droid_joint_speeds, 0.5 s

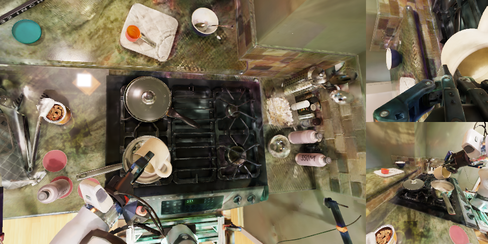R joints 26 -24 24 -141 -58 106 15, 421 177 290, 65 -62 -43, -43 16 -89, 8. Camera 444 216 929, 13 -23 -96, -1 -97 23

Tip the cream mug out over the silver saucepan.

[-0.07, 0.53, 0.30, 0.13, -0.32, -0.77, 0.17, 1.00]
